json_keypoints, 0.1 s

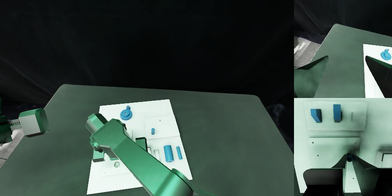R 287 96 33, 13 2 -99, 22 -98 1, 9. L 294 355 240, 69 25 -68, 34 -94 0, 78. Camera 151 -14 558, 63 6 -78, 9 -100 -1
{"right": {"points": [271.0, 93.2, 151.8, 283.6, 109.7, 32.8, 289.8, 81.4, 33.0]}, "left": {"points": [210.9, 325.6, 321.7, 310.3, 309.4, 240.2, 277.2, 401.2, 240.0]}}

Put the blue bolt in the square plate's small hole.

{"right": {"points": [272.4, 91.4, 149.3, 284.7, 104.3, 30.2, 289.0, 84.7, 30.2]}, "left": {"points": [211.1, 325.6, 321.9, 310.7, 308.5, 240.3, 277.0, 402.2, 240.3]}}
